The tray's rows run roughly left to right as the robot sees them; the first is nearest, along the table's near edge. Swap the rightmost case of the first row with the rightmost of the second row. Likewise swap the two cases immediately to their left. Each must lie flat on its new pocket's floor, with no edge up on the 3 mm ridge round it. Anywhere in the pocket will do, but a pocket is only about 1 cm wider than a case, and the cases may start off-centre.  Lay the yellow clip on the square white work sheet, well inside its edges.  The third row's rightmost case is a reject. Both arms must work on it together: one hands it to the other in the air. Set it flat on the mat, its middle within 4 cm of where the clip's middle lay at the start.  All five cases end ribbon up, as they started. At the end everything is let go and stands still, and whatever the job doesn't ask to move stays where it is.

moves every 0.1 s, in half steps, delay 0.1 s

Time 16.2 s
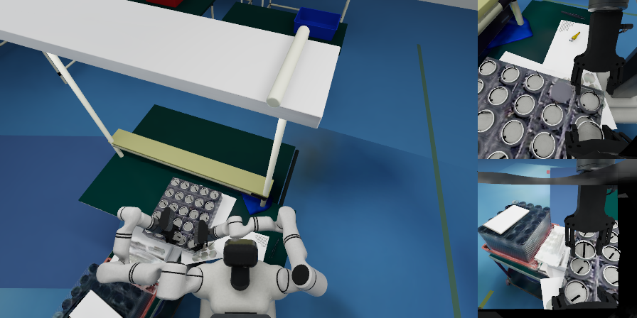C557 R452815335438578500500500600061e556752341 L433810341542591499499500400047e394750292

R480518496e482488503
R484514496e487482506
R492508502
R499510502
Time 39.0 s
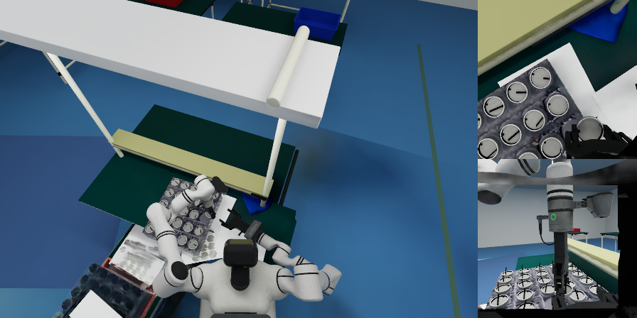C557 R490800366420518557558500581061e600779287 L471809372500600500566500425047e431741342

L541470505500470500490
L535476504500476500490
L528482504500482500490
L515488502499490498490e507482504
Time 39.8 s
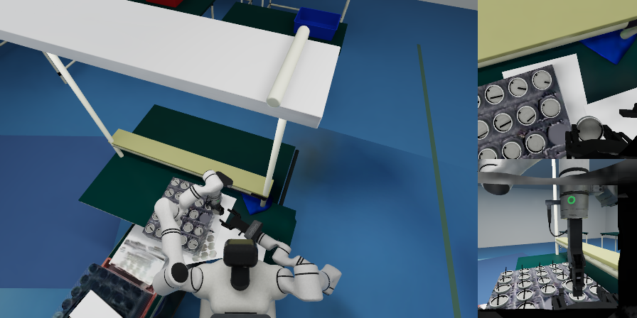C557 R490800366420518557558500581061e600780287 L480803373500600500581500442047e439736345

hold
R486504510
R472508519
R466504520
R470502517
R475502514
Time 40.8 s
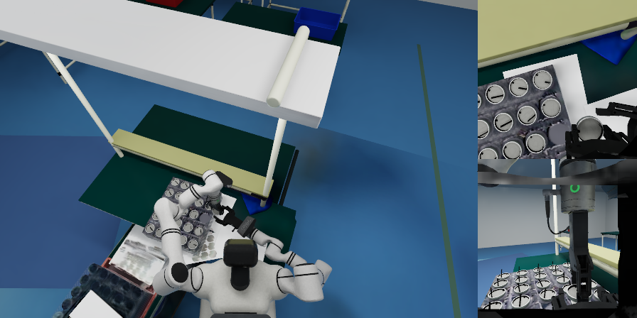C557 R482802371420518557558501581061e592783292 L480803373500600500582500442047e439736345

R490500507
R488500508
R487500506
R492500502502498499476
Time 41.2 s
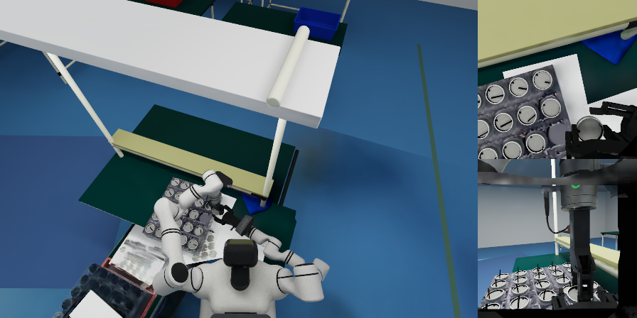C557 R480802373420518557558501581061e590784294 L480803373500600500582500442047e439736345

R496498501502498499476
R498498501500500500485e496502495
R500498500500500500491e496504493
R499498498499500502491
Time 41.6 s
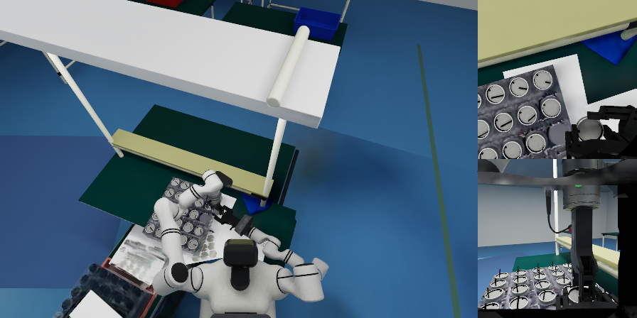C557 R479802373420518557558499582047e590784294 L480803373500600500582500442047e439736345

R500498500499500502491
hold
hold
hold
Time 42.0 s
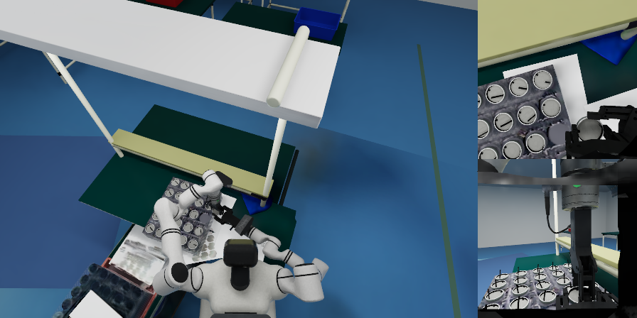C557 R479802373420518557558500582047e590784294 L480803373500600500582500442047e439736345

hold
hold
hold
L500500500501500502514
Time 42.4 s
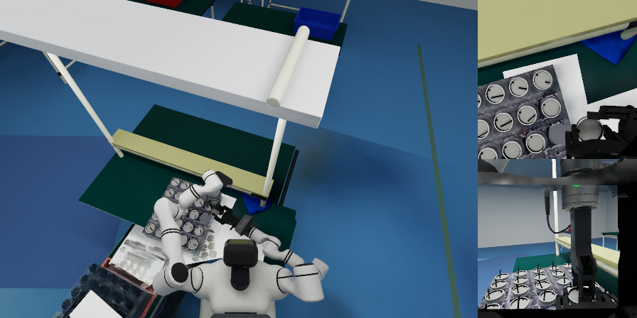C557 R479802373420518557558500582047e590784294 L480803373500600500582500442047e439736345

L500500500501500502508
hold
L503500497
hold
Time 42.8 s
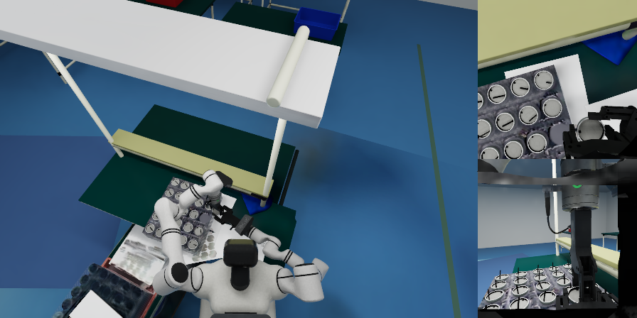C557 R479802373420518557558500582047e590784294 L479803373499600500582501442054e439735346

hold
L502482499
L502462499
R524508497499504498490 L487442512502500499508
R549516496498506499490 L475434520502498499508
R543520498497506497490 L476454518502498501505
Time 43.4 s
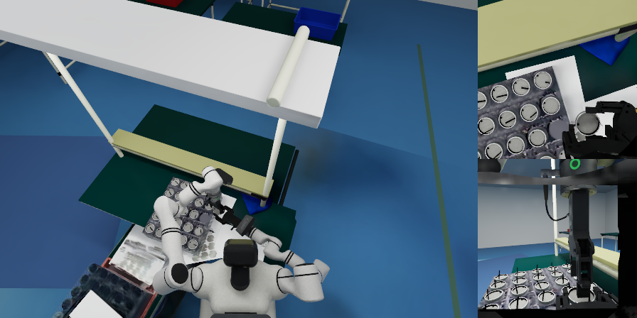C557 R482802373420518558559500581047e591783292 L479795373500600499581499441058e439731346

R548520498497506497490 L481470514e489462499
R562520496497508497490 L481474514e489460497
R574528495494510495490 L481468520
R546518495497506497490 L487480512
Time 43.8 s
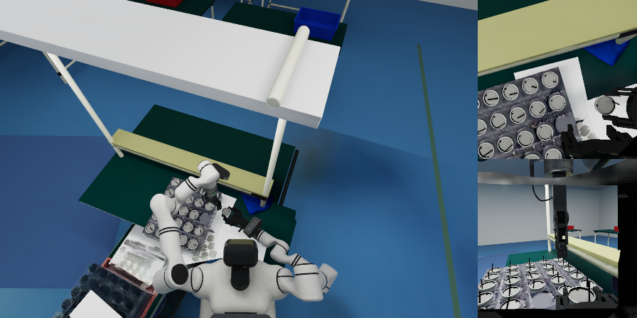C557 R493806373424520562563500578047e597781288 L476788375500600499581499441061e438724346

R547520497498506499490 L491492505
R561520495496508499490 L495498504
R574530497494510495490 L495498504e493482498
R547518497497506497490 L495498504e493480496
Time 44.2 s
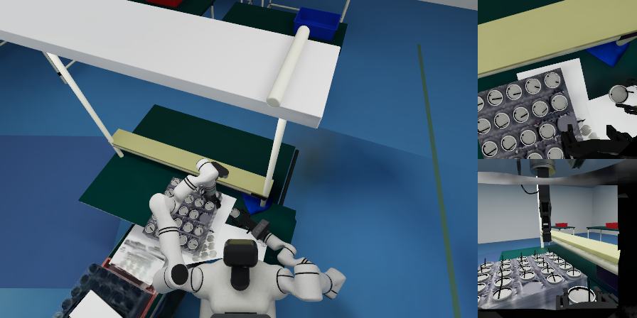C557 R505810372427523565567501574047e603777283 L475787376500600499581500442061e438722346

R548518498497506497490 L496492507
R561520501495508497490 L497498503
R573528501495510497490
R551520502497508497490
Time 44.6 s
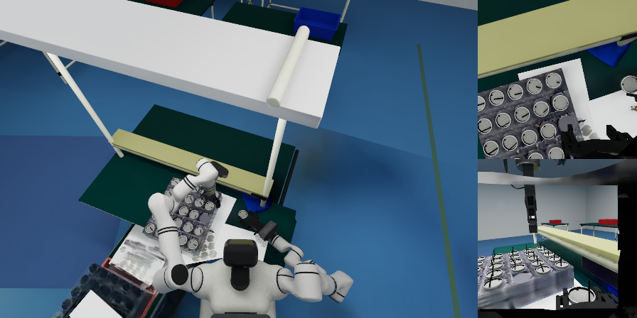C557 R516813372431525568571501571047e608773280 L475787376500600500581500442061e437721346

R547520503497506497490
R560520505497508497490
R573528508494510495490 Le495486497
R547516505498506499490 Le495484497
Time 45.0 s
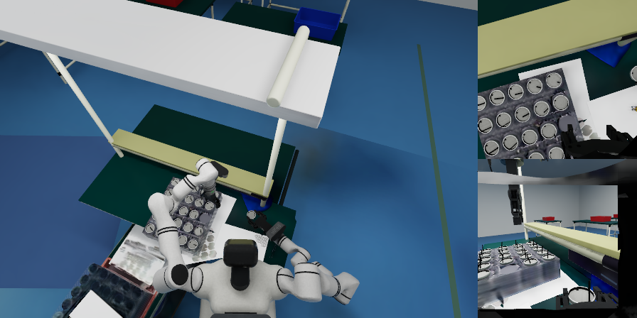C557 R527817373436528571574501567047e612769278 L475787376500600500581500442061e437720346

R548516507498506499490
R559520510495508497490
R569524515496510495490
R545514510499506496490
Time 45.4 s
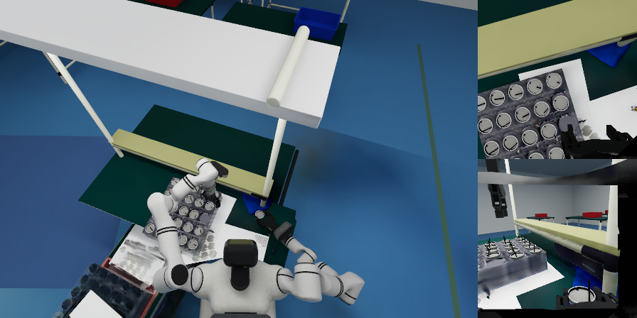C557 R538821376440531574578501563047e616765278 L475786377500600500581500442061e436719345

R543514510498506499490
R557518517498508499490
R568524519496508495490
R543514510497504497490
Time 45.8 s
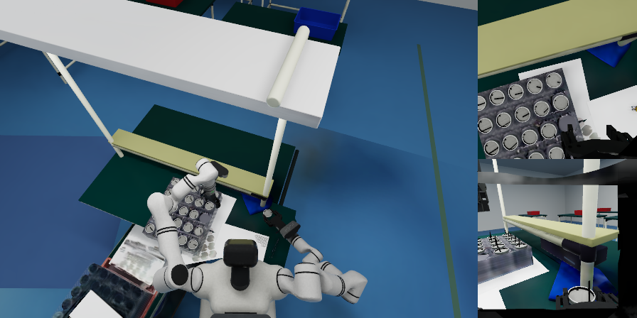C557 R550824379445533577581501558047e618763279 L475787376500600500581500442061e436718345

R543514510498506499490
R556522515498508499490
R566526518494508495490 Le497488497
R539514511497504497490 Le497488497
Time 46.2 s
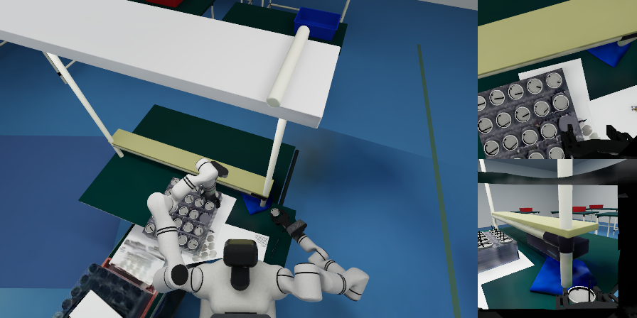C557 R561828382449536579584501554047e619761281 L475787376500600500581500442061e436718345

R518530505
R511556501
R500546500 L498504499
R490524501 L498502499
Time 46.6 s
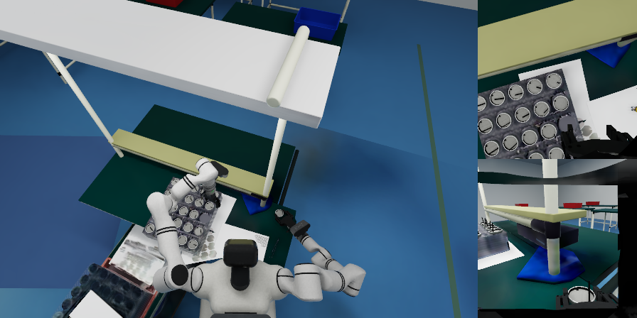C557 R566836383451537579585500553047e618763285 L475786377500600500581500442061e436717345

R492514500
R495514497
R497506497500502500516
R497504497500502500516
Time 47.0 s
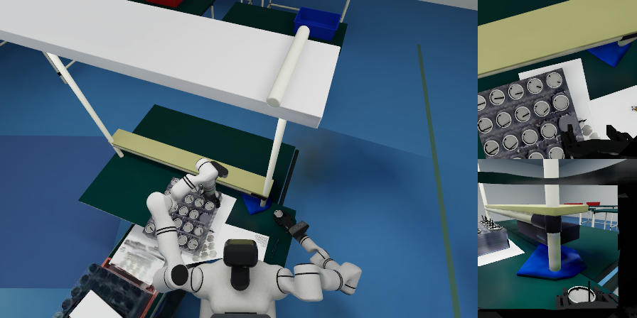C557 R565838383451537579585499553049e616765286 L475787377500600500582500442061e436717345

R499504498498500501511
R501506498
R501504498
R501504498
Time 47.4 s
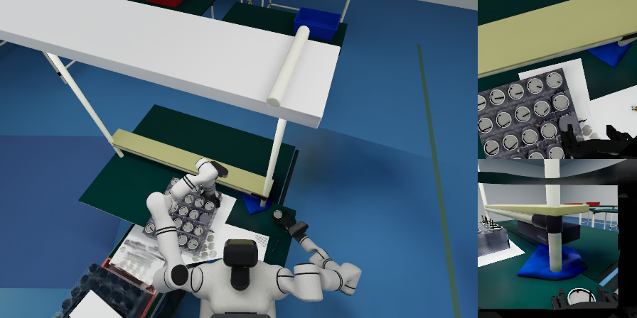C557 R565839383451537579585500553061e616765286 L475787377500600500582500442061e436717345

hold
R506482492
R509462487
R521458479
R523466472
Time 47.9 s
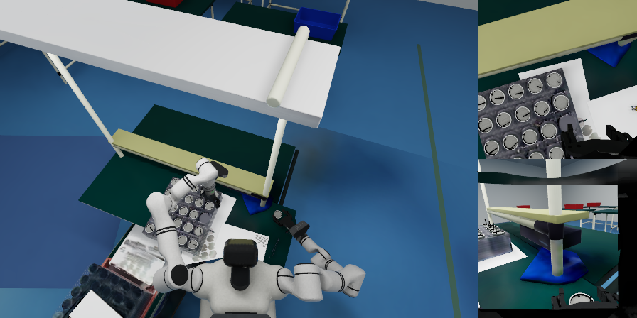C557 R565833381450536579585500553061e618762283 L475787376500600500581500442061e436717345

R524472474
R520478482
R514488490
R510490491
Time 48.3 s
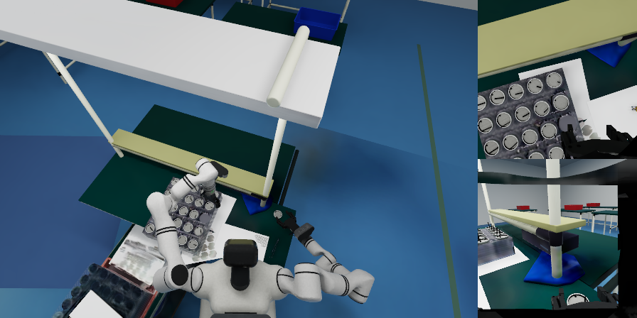C557 R568828377451537579585500553061e622756278 L475787376500600500581500442061e436717345

R509488489
R510488491
R508490493
R507490494
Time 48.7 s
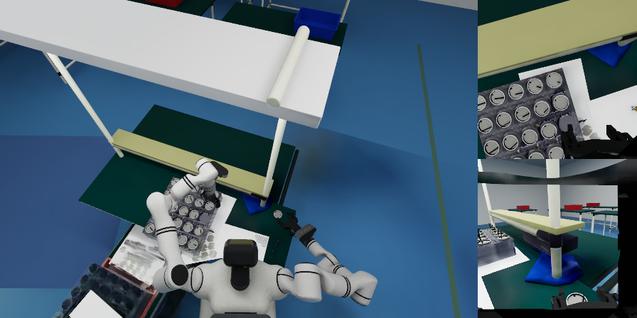C557 R570825375451537579585500553061e623754277 L475787376500600500581500442061e436717345

R507490494
R508490493
R507494494
R503496497
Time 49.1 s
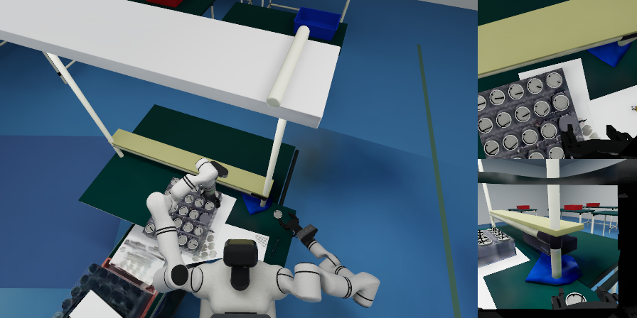C557 R571824374451537579585500553061e624752275 L475787376500600500581500442061e436717345

R500498500
hold
hold
hold
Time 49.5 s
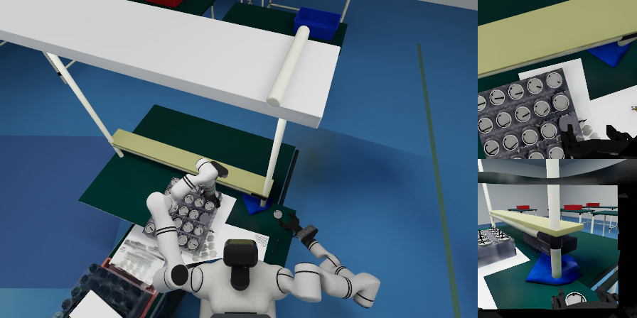C557 R571824373451537579585500553061e624752275 L475787376500600500581500442061e436717345

hold
hold
hold
hold
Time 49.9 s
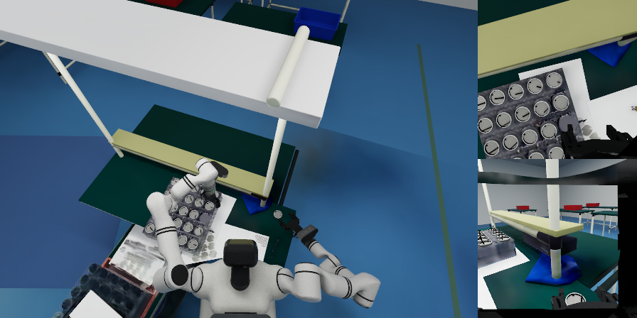C557 R571823373451537579585500553061e624751275 L475787376500600500581500442061e436717345

hold
hold
hold
hold
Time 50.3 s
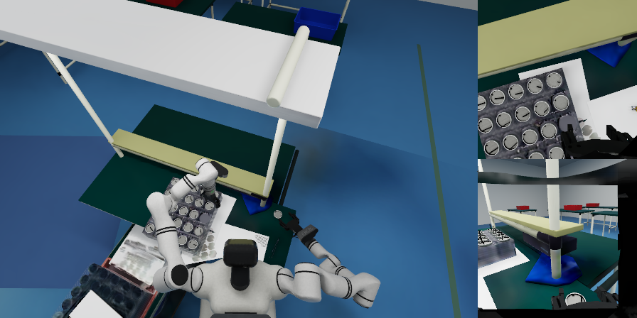C557 R571823373451537579585500553061e624751275 L475787376500600500581500442061e436717345

done
